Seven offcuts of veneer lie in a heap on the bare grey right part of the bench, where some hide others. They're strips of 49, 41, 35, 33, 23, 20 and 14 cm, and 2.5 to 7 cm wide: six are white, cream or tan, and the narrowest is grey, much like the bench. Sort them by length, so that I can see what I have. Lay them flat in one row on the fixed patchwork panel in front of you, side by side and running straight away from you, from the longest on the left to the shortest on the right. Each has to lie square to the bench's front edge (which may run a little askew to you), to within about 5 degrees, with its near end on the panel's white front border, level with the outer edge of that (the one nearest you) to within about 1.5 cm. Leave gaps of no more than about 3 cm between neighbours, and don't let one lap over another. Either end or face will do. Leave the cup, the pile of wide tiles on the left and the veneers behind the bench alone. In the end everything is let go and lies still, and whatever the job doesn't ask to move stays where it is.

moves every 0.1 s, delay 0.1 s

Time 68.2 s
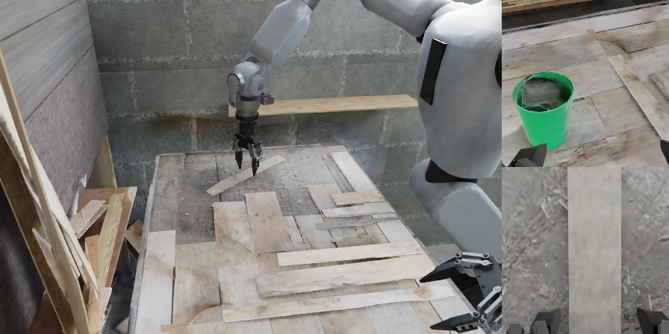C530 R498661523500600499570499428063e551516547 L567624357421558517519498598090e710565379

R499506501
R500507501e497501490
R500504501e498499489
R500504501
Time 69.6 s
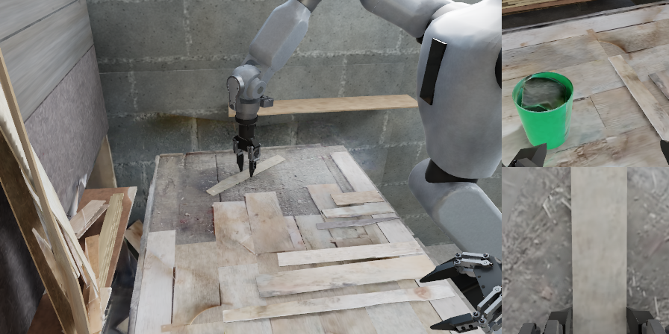C530 R498663523500600499570500428045e550516544 L567624357421558517519498598090e710565379

R500501500500500500489
R501501500500500500489
R501497500
R500493500
R500481501
R498472501
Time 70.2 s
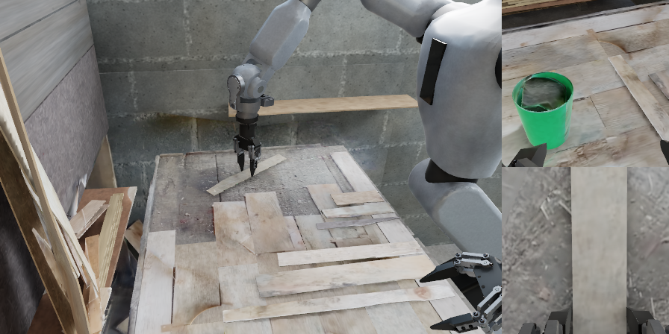C530 R498661523501600499570499428045e551514544 L567624357421558517519498598090e710565379

R497468501e511476496
R498468501e512476494
R498480501
R499493501
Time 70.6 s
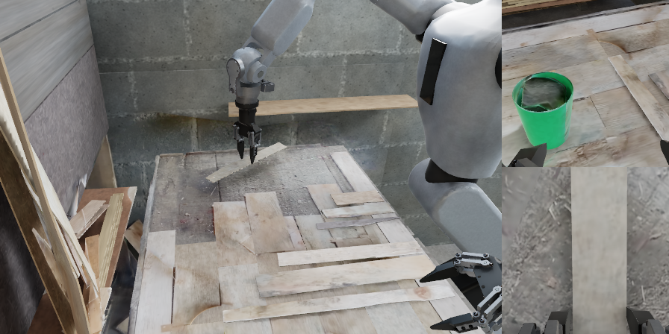C530 R498650523500600499570499428045e555507543 L567624357421558517519498598090e710565379

hold
hold
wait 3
R505499493
R511499485
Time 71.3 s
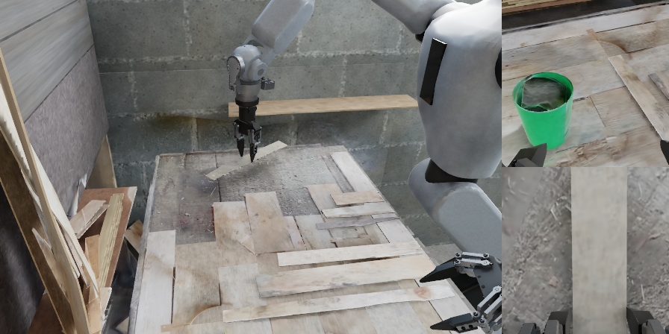C530 R498649523500600499570500428045e555506542 L567624357421558517519498598090e710565379

R523499468500502500490
R531499457500505500490
R541499447499508499490
R544500445499510499490
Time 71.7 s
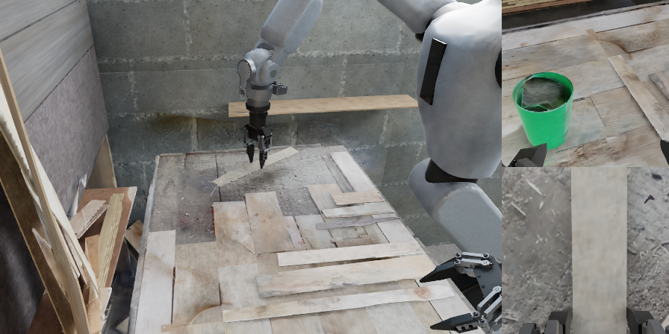C530 R507649511499600500564500423045e556503538 L567624357421558517519498598090e710565379

R546500443500511499490e500497488
R546499444501511499490e497503493
R548500440499512499490
R547501441499513499490
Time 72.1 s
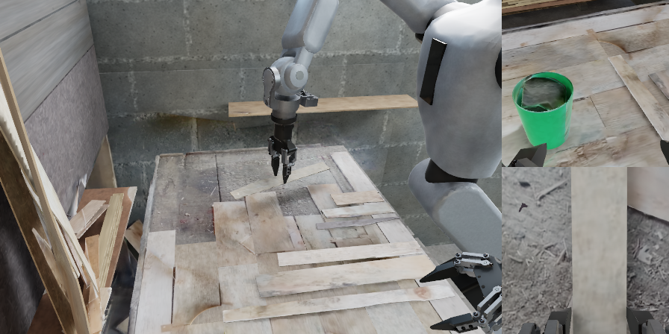C530 R524649489500600500548500412045e556501532 L567624357421558517519498598090e710565379

R546500444500513499490e491513486
R543499444500513500490e486522495
R548501440498512499490
R548501440499511499490
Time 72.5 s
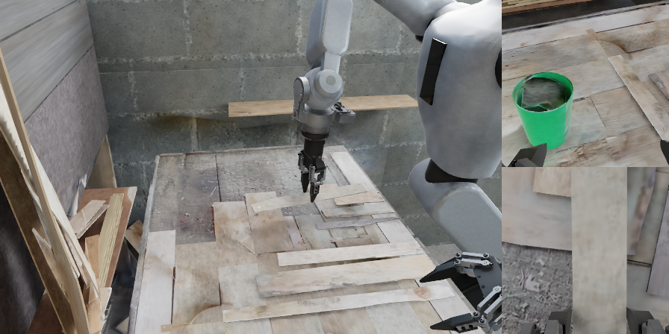C530 R542649467499600500528500404045e553507524 L567624357421558517519498598090e710565379

R542507448500509499490e474557496
R539513450498507498490e469578503
R528521465497505498490
R518526477498504498490
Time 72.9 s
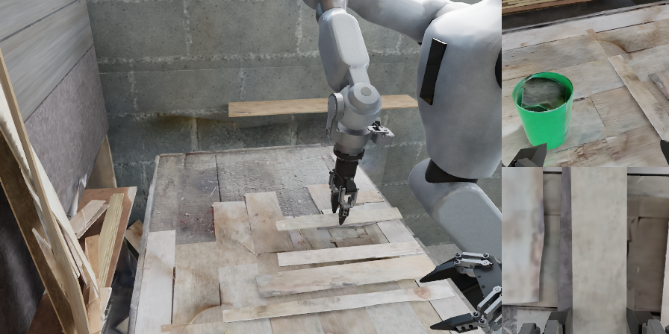C530 R556653448499600501516501401045e545526520 L567624357421558517519498598090e710565379

R506522491e492548505
R505515494e495538508
R501506497
R501502498
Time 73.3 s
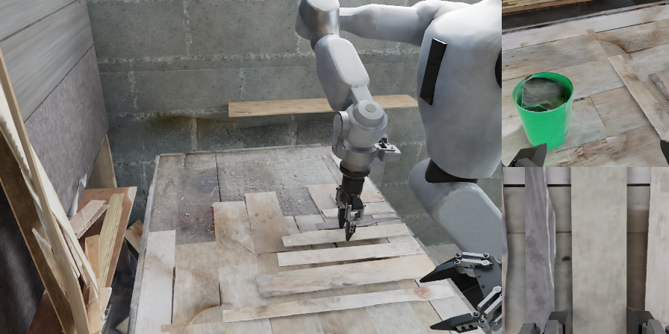C530 R559660445500600501514501401045e542543520 L567624357421558517519498598090e710565379

R500499498
hold
hold
R500500499499500500514
R500500499500500500508
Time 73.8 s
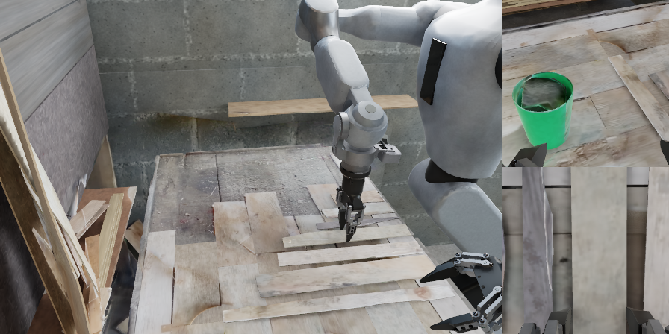C530 R559661444500600500514500401046e542544521 L567624357421558517519498598090e710565379

R500500499500500500505
hold
hold
hold
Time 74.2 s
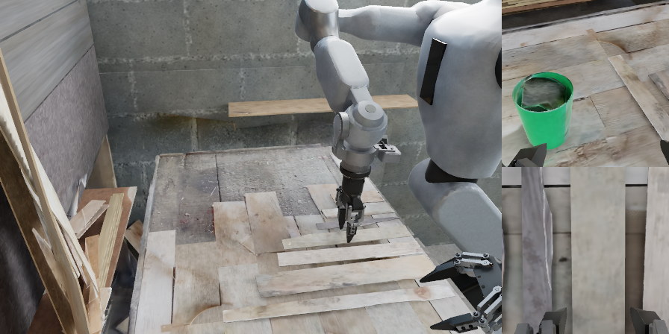C530 R559660444500600500514500401053e542544521 L567624357421558517519498598090e710565379

R500492500
R500483500
R499467502500500500515e500492515
R499456505500499500515e501487520
R498453512499499501534
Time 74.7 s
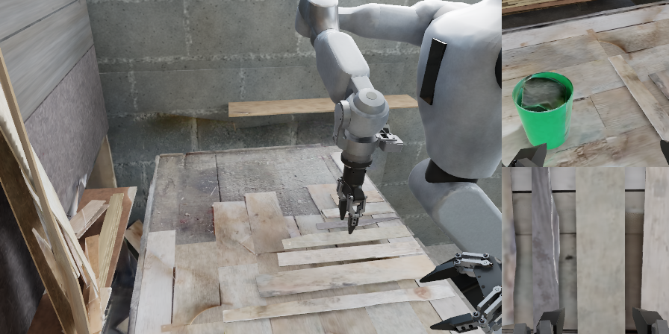C530 R560652445501600501513501401060e542541525 L567624357421558517519498598090e710565379

R498455520499500501526
R498466524500500500518
R499475523500499500505
R500485517e508475514
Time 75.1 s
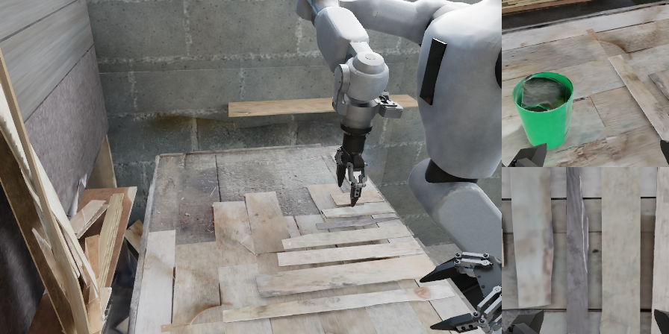C530 R559636453501600500513500401089e544533535 L567624357421558517519498598090e710565379

R500490511e507475506
R498496507
R499499504
hold
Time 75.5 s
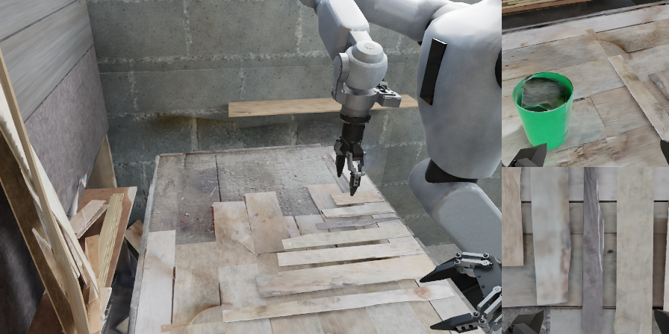C530 R559633456501600500514499401089e546526539 L567624357421558517519498598090e710565379

hold
hold
hold
hold
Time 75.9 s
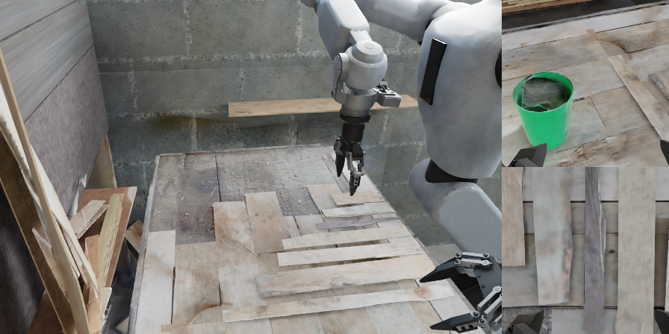C530 R559633457500600500514500401089e546526539 L567624357421558517519498598090e710565379

hold
hold
hold
hold
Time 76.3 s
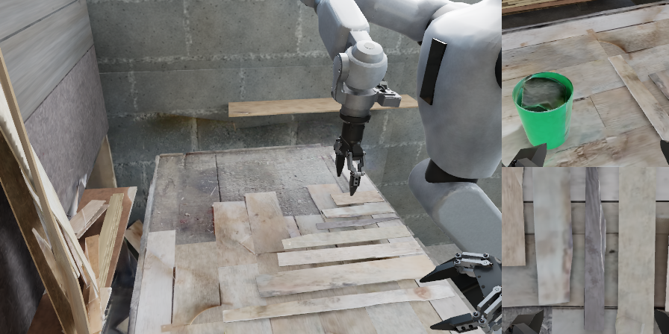C530 R559633457500600500514500401089e546526539 L567624357421558517519498598090e710565379

hold
hold
hold
hold
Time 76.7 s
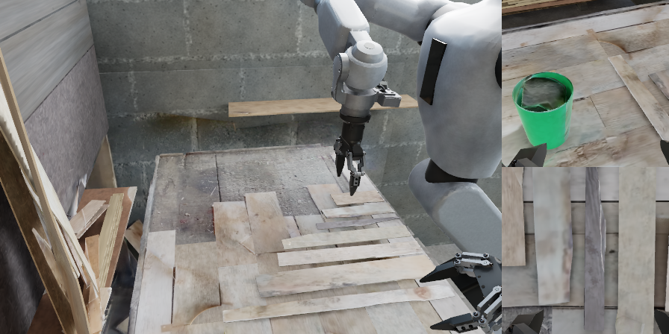C530 R559633457500600500514500401089e546526539 L567624357421558517519498598090e710565379

done
